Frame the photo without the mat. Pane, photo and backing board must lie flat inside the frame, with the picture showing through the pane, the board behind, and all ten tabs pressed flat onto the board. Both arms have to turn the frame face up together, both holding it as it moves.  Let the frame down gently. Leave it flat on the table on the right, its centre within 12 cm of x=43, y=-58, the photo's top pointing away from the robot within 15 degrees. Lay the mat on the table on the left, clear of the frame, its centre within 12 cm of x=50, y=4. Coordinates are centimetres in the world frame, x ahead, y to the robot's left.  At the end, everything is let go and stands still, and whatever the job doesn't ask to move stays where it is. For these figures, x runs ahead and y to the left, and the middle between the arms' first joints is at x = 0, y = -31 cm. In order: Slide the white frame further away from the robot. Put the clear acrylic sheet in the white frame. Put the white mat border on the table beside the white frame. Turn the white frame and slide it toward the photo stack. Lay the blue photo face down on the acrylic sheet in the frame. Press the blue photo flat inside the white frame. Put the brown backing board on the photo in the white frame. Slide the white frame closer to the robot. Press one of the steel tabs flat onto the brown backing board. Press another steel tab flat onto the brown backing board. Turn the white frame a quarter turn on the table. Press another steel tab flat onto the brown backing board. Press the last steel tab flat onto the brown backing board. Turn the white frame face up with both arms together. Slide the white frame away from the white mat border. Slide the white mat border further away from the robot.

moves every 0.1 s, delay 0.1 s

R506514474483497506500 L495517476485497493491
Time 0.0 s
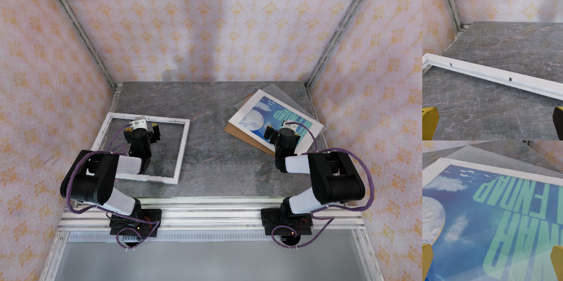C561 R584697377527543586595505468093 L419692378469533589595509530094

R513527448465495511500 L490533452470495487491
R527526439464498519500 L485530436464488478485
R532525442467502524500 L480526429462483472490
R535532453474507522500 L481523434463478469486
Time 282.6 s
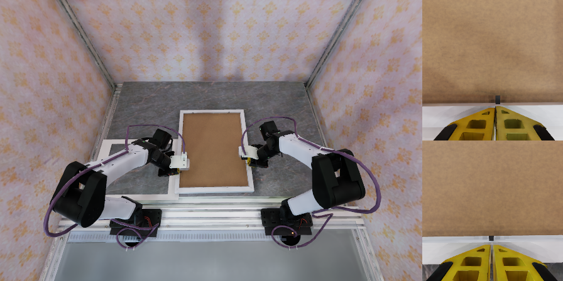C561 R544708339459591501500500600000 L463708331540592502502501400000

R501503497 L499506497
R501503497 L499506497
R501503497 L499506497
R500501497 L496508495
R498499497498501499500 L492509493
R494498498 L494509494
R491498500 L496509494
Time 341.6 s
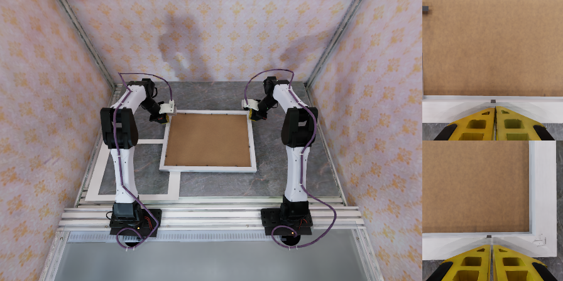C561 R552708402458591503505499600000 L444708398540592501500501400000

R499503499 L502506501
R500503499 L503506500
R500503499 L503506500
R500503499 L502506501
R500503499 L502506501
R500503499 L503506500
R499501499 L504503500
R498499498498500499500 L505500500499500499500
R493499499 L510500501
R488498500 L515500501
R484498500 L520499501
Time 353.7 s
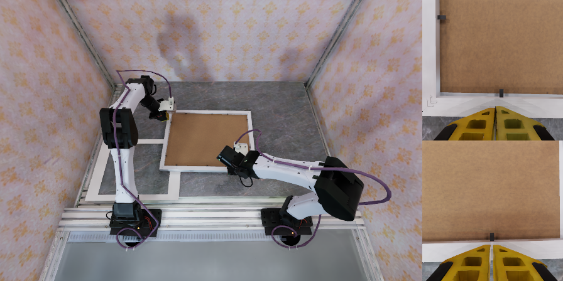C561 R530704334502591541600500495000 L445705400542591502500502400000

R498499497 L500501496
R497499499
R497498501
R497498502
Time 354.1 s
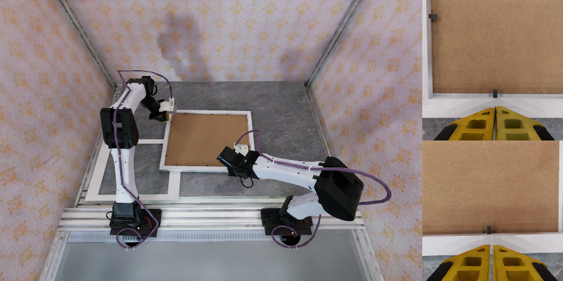C561 R530704333503592539600499495000 L445705399540591500499501400000

R497498502
R499499502
hold
hold
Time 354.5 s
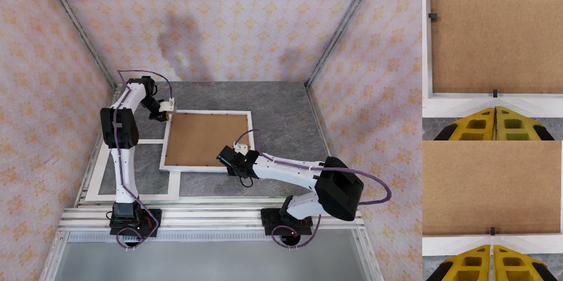C561 R529704333502592540600500495000 L445705399540592500499501400000

hold
R494500498496485496514 L505481512516503490515
R487499495491469491511 L510462524531506480515
R481497495489457489518 L507448513547509472528
R480499494487450488509 L501431508561510468517
R482502493487448488516 L494433492566511469526
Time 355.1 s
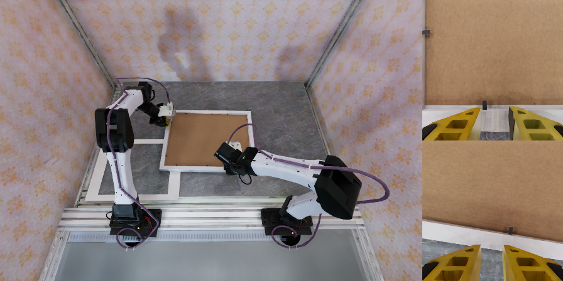C561 R524701333496594535598497520017 L446705394553584511496515401026

R484503494488447489511 L493439489570513472517
R483503494490446491517 L495449481570516478525
R483503494490446493512 L494453474570518483517
R481503495491446495515 L493455470570518488510
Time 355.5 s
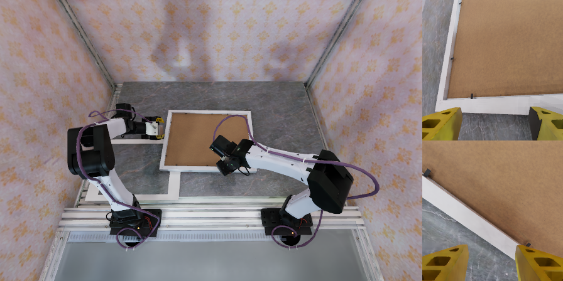C561 R517699332490597523577493563039 L442699381573555542502559419059

R481503496492446497509 L491456465569518493500
R480505496494447500505 L490467461553511496500
R480506496494448501500 L489477459538505498500
R480509498495457502500 L493477474527504500500
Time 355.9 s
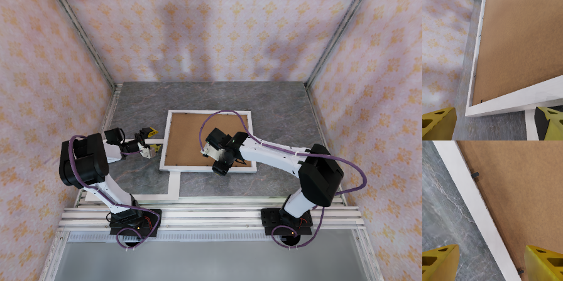C561 R511698333484598512539495592050 L438698366580525554506587451064

R479512500496466502500 L497475490522504501500
R487511499496478501500 L500474501518505502500
R493509498497486501500 L501478500514504501500
R497506497497492501500 L501481499511503500500
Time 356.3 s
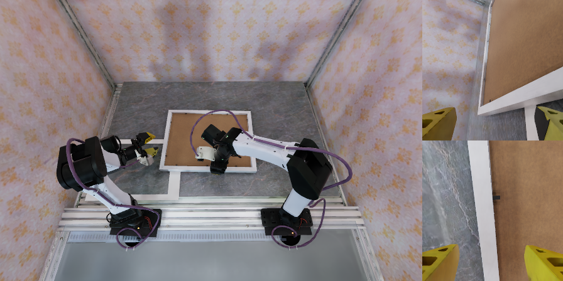C561 R506700334480598504509498600050 L437696362580518557505593463064

R499506497497494500500 L501483498510503500500
R499506498497496500500 L500486499507502500500
R499506498497497500500 L499490500504501500500
R500506498498498500500 L499495500
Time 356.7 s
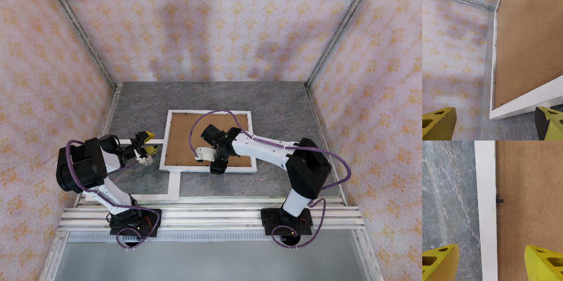C561 R505700334480598503506498600050 L437692362582514556504595470064

R500504499
R500502499
R501502500
R501502500
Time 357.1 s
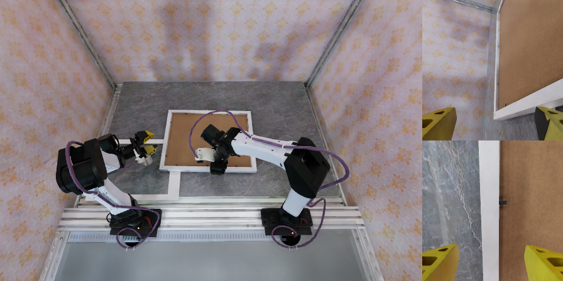C561 R505701333479598501504500600050 L437691362582513556504596471064

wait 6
R501502499
R499511501
R497519502501500501500
R498521502
R498516502501500501500
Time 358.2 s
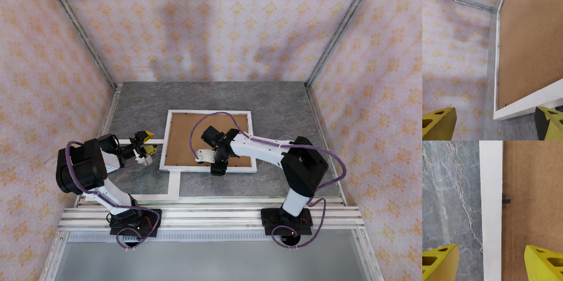C561 R506705333481598500504501600050 L437691362582513556504596471064

R496509503
R496507503
R498506502
R497503502
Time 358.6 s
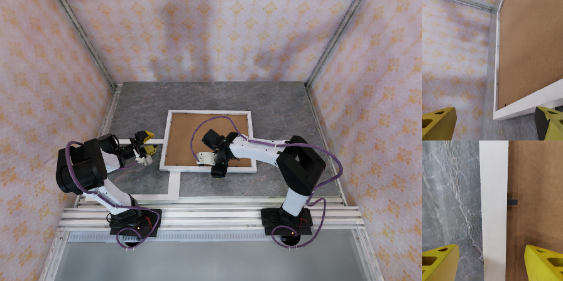C561 R507709332481598500504501600050 L437691362582513556504596471064

R496500503
R497500502
R497500502
R498500502
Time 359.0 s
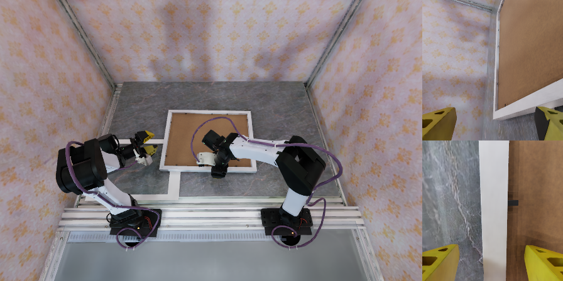C561 R506709332481598500504501600050 L437691362582513556504596471064

R498500502
hold
hold
hold
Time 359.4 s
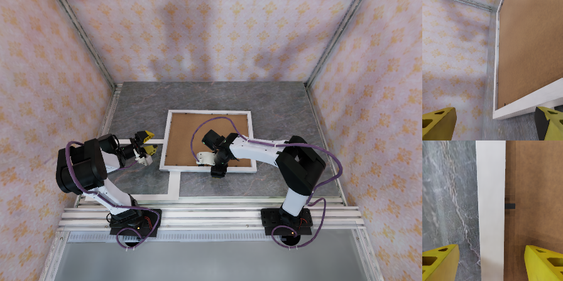C561 R506709333480598501504500600050 L437692362582513556504596471064

R500500500499500499460
R500500500499500499460
R500500500499500499467
R500499500500500499483
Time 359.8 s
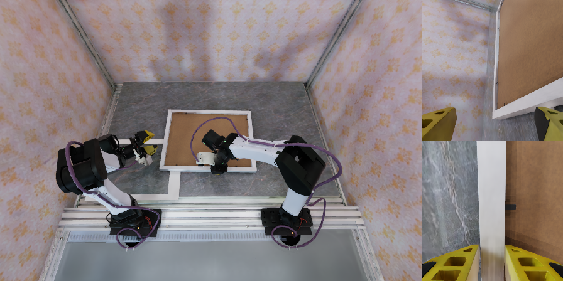C561 R506710333479598501504500600017 L437692362582514556504596471064

R500499500500500500484
R499499501500500500484
R505491497494499498490
R510482494488497497490
R513474498486497498490
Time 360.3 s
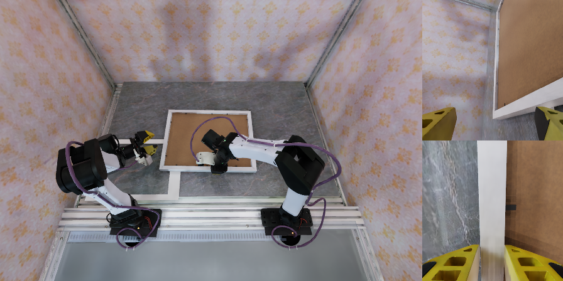C561 R506709333480598499503501600017 L437692362582514556504596471064

R515469503486497499490
R516469505486497500490
R516469506486498500490
R517469505487498500490
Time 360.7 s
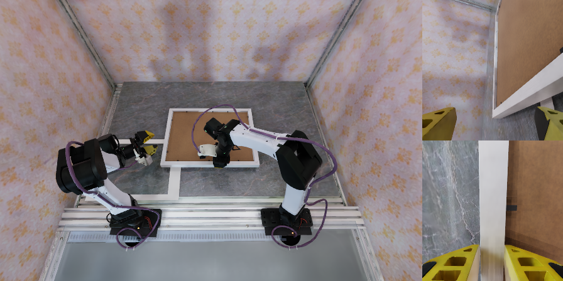C561 R509701338482598488500512599017 L437692362582514556504596471064

R517468504486498500490
R516467503486498500490
R516466503485499499490
R510466508488500501490
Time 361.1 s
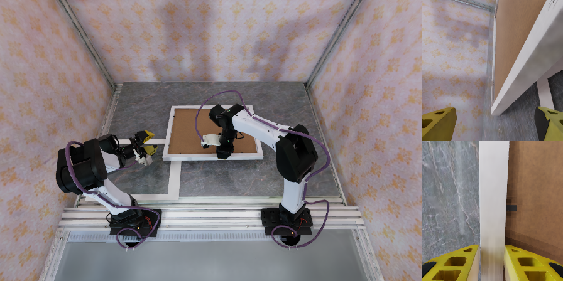C561 R512695344482596480499520598017 L437692362582514556504596471064

R506466513490501502490
R504474506493501502490
R504481498494501502490
R504486491495500501490
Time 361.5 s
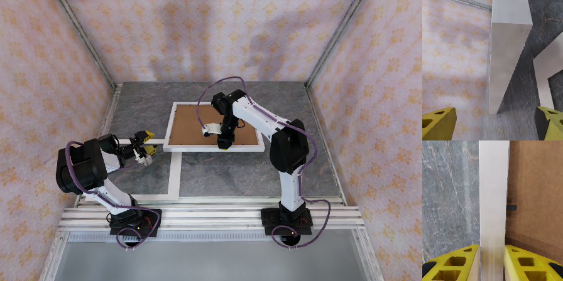C561 R512689351481595475500526597017 L437692362582514556504596471064

R504486489496500501490
R503486489496500501490
R504487489496500501490
R504487489496500501490
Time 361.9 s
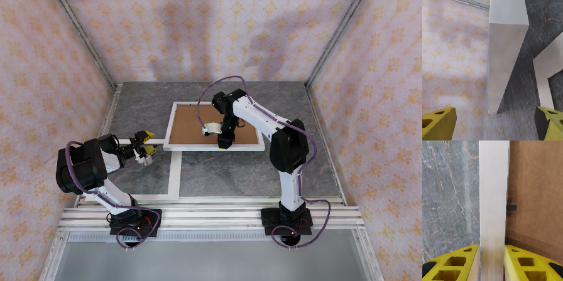C561 R512689351481595474500526597017 L437692362582514556504596471064

R503488490496500501490
R502490490497500501490
R502492491
R501493492
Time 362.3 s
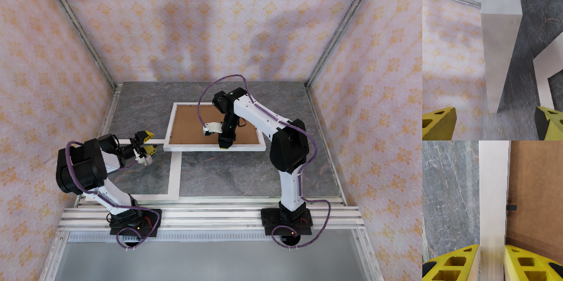C561 R513687350481594473500528596017 L437692362582514556504596471064

R501494493
R500497496
hold
R498501501
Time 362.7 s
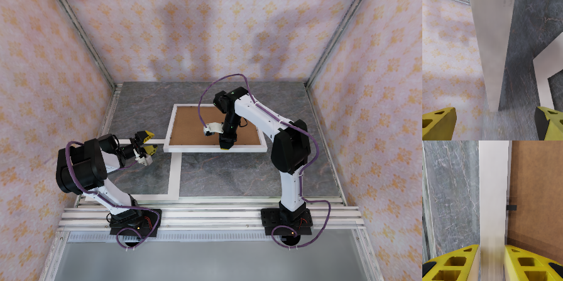C561 R514685348480594470500530595017 L437692362582514556504596471064

R498502502
R499502502
R499502502
R499502502
R498502503
R498502503
